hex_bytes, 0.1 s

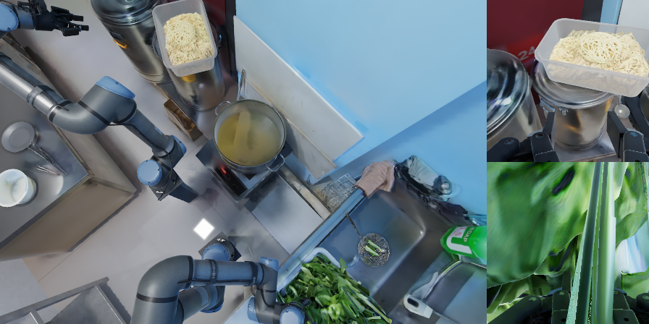R 238 1221 -347, 26 95 -15, -77 11 -63, 24. L -662 853 814, 69 58 43, 53 0 -85, 50. Camera 1510, 0 97 25, 100 0 0

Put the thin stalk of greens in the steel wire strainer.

7FC80082D800800800B988008008008008008006E6
